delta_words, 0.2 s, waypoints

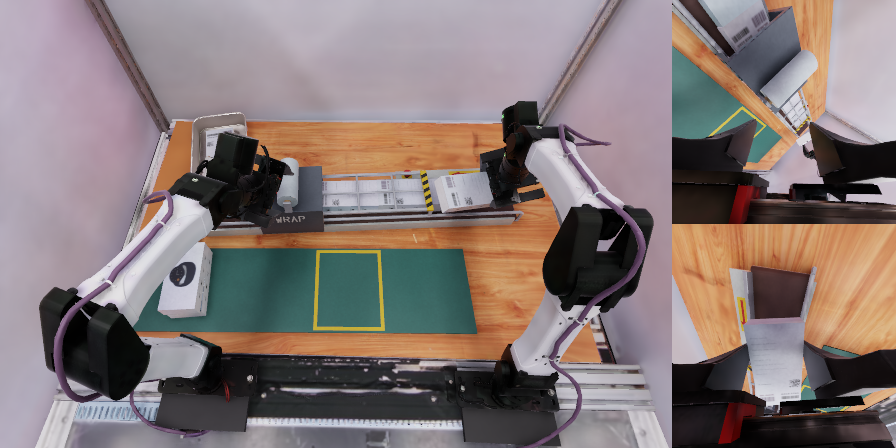R 355 735 528, 26 91 31, 17 27 -95, 79. L -130 658 466, 15 76 63, 33 -64 69, 86. Camera 855, -2 86 51, 100 2 0

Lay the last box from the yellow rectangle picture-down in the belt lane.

R right 25 down 4 near 1 tipnear 11 cw 6 tipright 8 close 13 L left 56 down 36 near 5 tipnear 10 ccw 13 tipleft 11
